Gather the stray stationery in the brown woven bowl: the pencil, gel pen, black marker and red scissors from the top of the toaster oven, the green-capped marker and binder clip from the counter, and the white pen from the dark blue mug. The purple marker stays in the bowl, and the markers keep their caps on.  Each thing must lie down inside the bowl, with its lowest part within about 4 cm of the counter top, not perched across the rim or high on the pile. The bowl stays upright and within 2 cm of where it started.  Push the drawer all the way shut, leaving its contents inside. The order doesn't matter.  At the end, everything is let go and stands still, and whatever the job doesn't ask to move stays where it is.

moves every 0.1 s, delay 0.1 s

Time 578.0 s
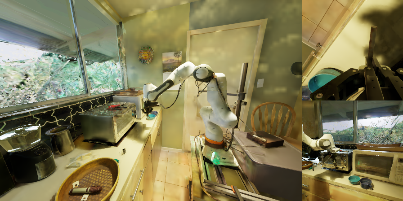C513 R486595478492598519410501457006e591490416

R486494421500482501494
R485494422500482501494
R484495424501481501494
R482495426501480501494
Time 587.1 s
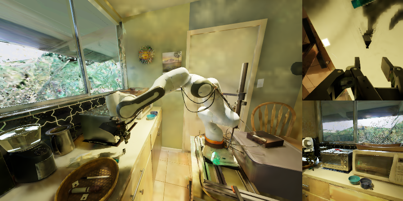C513 R452603390508599512417500556040e563508387

R495533498
R493540499500498499500
R493541501
R493539502
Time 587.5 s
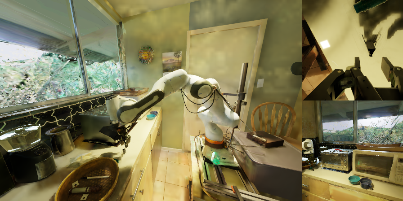C513 R452611388508599511417500556040e562509387

R493531503
R494525503
R495518503
R496515503
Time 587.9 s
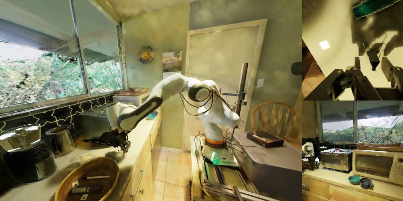C513 R451620388508599511417500556040e559513385

R496510503
R496507503
R496505503
R496505503
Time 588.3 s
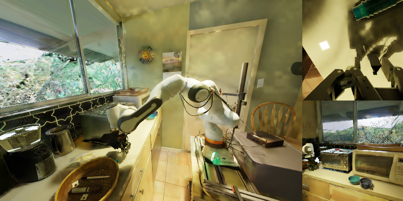C513 R451622388508599511417500556040e559513385

R496505503500498500460
R496505503500498500460
R496504502500498500464
R497502501500498500474
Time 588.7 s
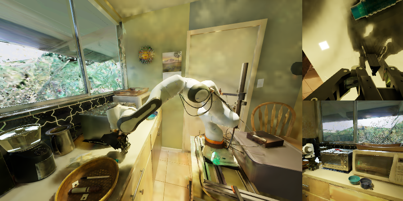C513 R451623389508599511417500555018e558514385

R497500500500499500482
R498500500501499500483
R498500499501500500483
hold
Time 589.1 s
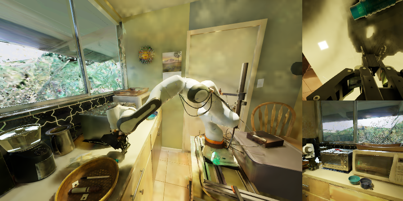C513 R450623389508599511416500554018e558514385

hold
hold
hold
R502500501
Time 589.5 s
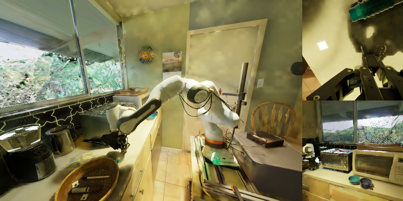C513 R450623389507599512416500554018e558514385

R502500501
R502500501
R502500501
R502491501
R502481501
R502462500500497500490
R502444500500494501490
R500429490501486502490
R498421480501479503490
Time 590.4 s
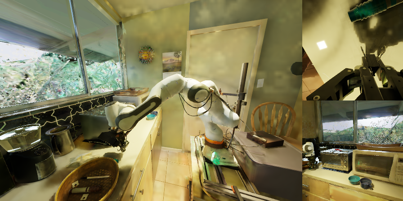C513 R448616388506599512415499552018e559513386

R494435460500473504490
R490452444500470505490
R486473434501469505490
R483488431502469505490
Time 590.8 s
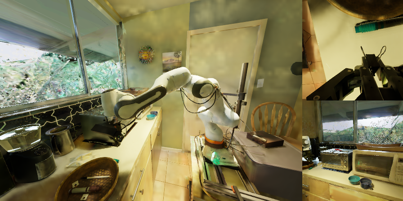C513 R445598375498599511405495530017e563509386

R478495431503469506490
R471499432503469507490
R467500432503469508490
R465499431502469508490
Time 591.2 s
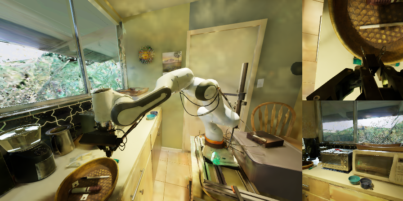C513 R441596352491599509400491500017e562513380

R464502430502470508490
R463505429502471508490
R466517440502474508490
R469528451502476508490
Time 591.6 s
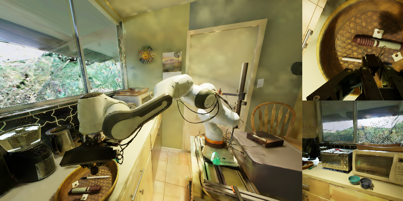C513 R434598328482598504406484469017e556524374

R476535470502481507490
R481537485502485506490
R486532495502491504490
R490527500501494503490
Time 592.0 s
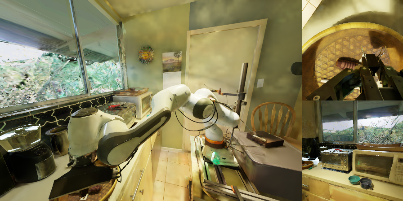C513 R429611320478598502412481455017e552533370

R492520501501496503490
R494516500501497503490
R495513500501497503490
R497511500501497502490
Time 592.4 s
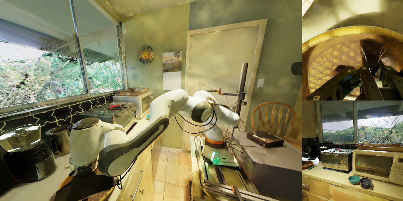C513 R428618320478597502413481454017e551536370

R497506501500497502490
R497501501500497502490
R497498501500498502490
R498496501501498502490
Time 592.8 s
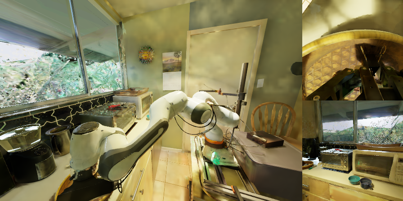C513 R428621320477597502413481454017e550538370

R498496501501498502514
R498496501501498502511
R499496501500498502511
R500497501
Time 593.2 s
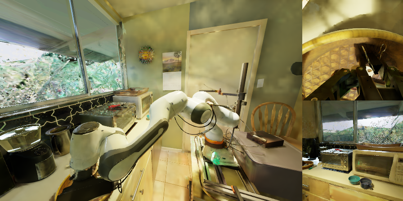C513 R427621320476597502414480453028e550538370

R502498502
R504498503
R504498502
R504497501
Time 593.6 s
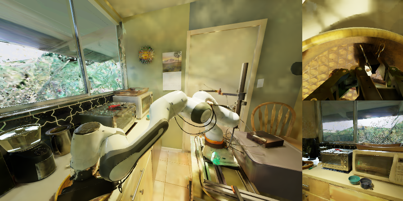C513 R427621320475597502415479452028e550537370

R502498501
hold
hold
hold
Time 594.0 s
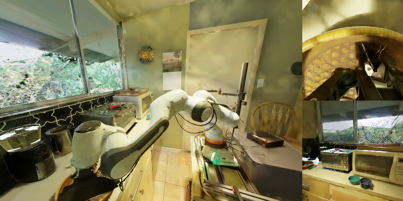C513 R428620320476597502415479452028e551535370

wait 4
R499490499
R499480499
R500462502501495502500
R502447505503490503500
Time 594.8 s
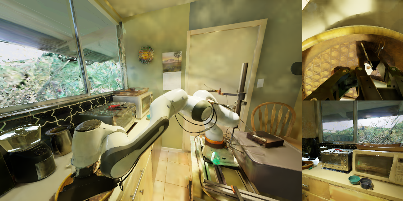C513 R427618320475597502415478452028e551534371

R509444518505480506505
R518448531506474507505
R528466546506469508500
R536482558507467509500
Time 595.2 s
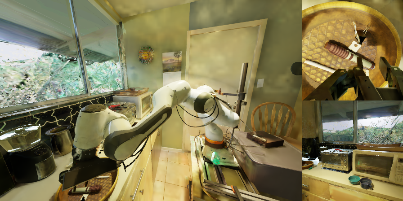C513 R425602324466594500428474435033e556524374

R543498566507467509500
R551513572508467507500
R557526575509467506500
R557528575509467507500
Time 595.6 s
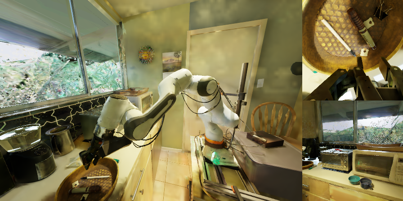C513 R430595340455589492459471414033e565507386

R551519574507469508500
R544508571505471509500
R532499554503480507500
R526496550503484506500
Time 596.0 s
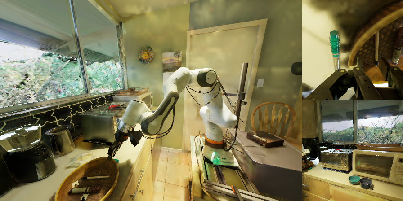C513 R443603360452586483491476403033e573499398

R523497548502485506500
R519498542501488505500
R514499540501492504500
R507497528501496502500
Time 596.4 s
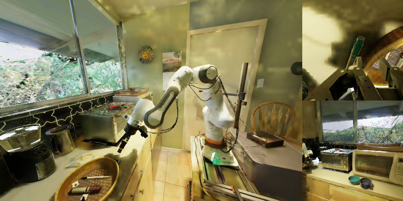C513 R451604374450584477510479403033e579495405

R501495515
R497494506
R496494502497502501500
R495494503497503501500
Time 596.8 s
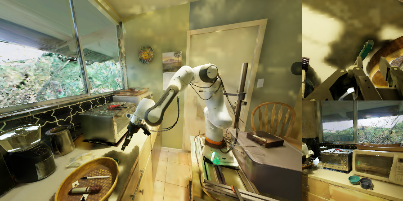C513 R452604377451584477513482403033e580494407

R494494505497503501500
R494495506498502500500
R495496504
R496497501
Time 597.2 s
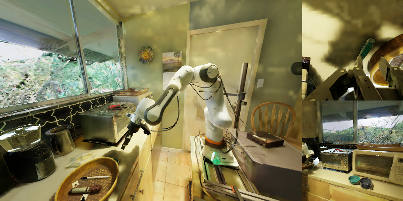C513 R452603378449583477511480403033e581493407

R497499498
R498500497
R499501497
R499502498
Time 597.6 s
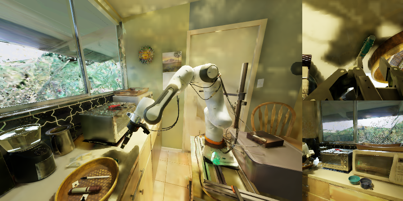C513 R451602378449583477511480403033e581493407

R500502499
R499502499
R499502500
R499502500
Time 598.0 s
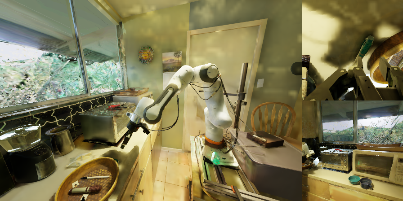C513 R451602378450583476512479403033e581493407

R499502500
R499502501
R499502501
hold
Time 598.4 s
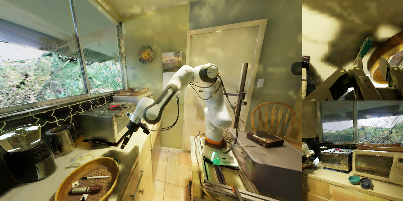C513 R451603378450583476511479403033e581494407

hold
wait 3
R495506497
R491512492
R485522487
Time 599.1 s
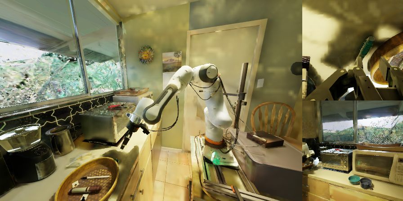C513 R451604378450583476511479403033e579495407

R480530482
R478532483
R479531485500503502500
R481527488500503502500
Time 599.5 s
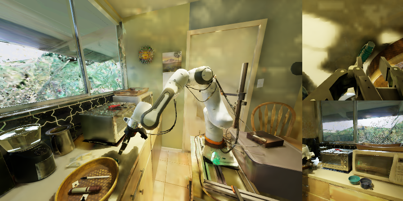C513 R447612374452584475513479403033e572498407

R483524490500503502500
R486518492500502502500
R488513494500502502500
R491509495500502502500
